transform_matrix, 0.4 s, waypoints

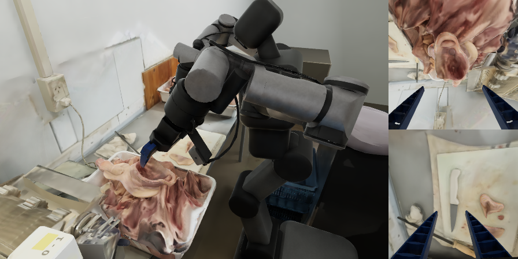R 386 11 169, 27 -9 -96, -96 5 -28, 49. L 208 487 301, 50 -2 -87, 5 100 0, 100. Camera -89 910 677, 34 -78 -52, -92 -40 0
right matrix: -0.070 -0.960 0.272 0.386 -0.995 0.049 -0.085 0.011 0.068 -0.277 -0.959 0.169; gripper: 0.049
left matrix: -0.865 0.051 0.499 0.208 0.046 0.999 -0.023 0.487 -0.499 0.003 -0.866 0.301; gripper: 0.100

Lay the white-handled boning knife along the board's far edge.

done
